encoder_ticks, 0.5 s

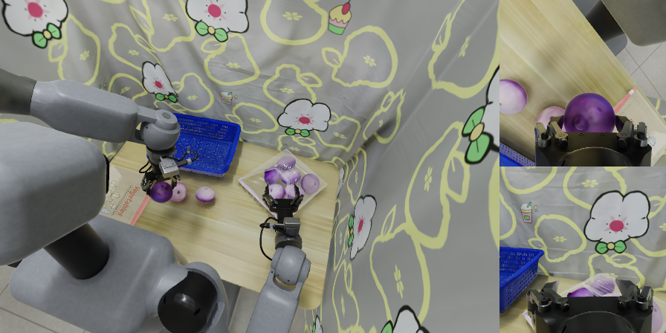R joints -97 63 71 135 38 -35 -27, 419 -309 176, 92 29 -26, 31 -95 0, 88. L joints 90 79 -76 -115 -65 15 69, 263 74 172, -20 21 -96, -71 64 29, 75. Camera -10 -332 942, 51 16 -85, 31 -95 0
943,2763,2861,3589,2478,1649,1745,88,3077,2951,1188,741,1309,2220,2837,75

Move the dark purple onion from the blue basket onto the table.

943,2763,2861,3589,2478,1649,1745,88,3119,2985,1108,662,1268,2323,2740,44
